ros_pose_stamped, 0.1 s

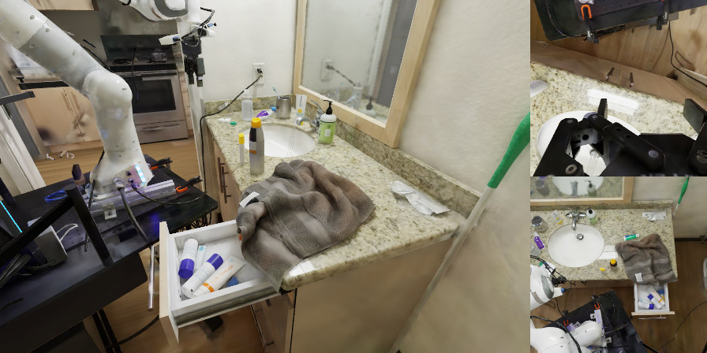R 5 326 244, 6 -8 -100, -98 20 -7, 88. Camera 936 -251 461, -59 62 -52, 72 69 0
pose: {position: {x: 0.0053, y: 0.3256, z: 0.2440}, orientation: {x: 0.630, y: -0.775, z: 0.047, w: 0.002}}
gripper: {position: 0.0880}

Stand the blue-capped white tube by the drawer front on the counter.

pose: {position: {x: 0.0445, y: 0.3190, z: 0.2285}, orientation: {x: 0.572, y: -0.819, z: 0.054, w: 0.005}}
gripper: {position: 0.0856}
